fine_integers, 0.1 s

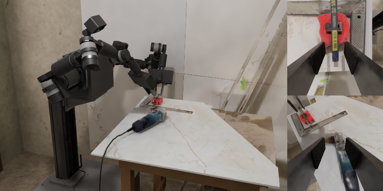R 387 0 176, 30 50 -81, 86 -52 0, 38. L 333 300 63, -1 -37 -93, -100 1 0, 35. Camera 946 -1679 806, -32 88 -34, 94 34 0
38700,-19,17577,-23801,-13450,-7648,3779,33304,30042,6347,19996,-20205,3805,3459

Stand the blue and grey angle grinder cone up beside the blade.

38922,-4316,19560,-24804,-12217,-7814,3746,33426,29997,9024,19920,-20413,4009,3825
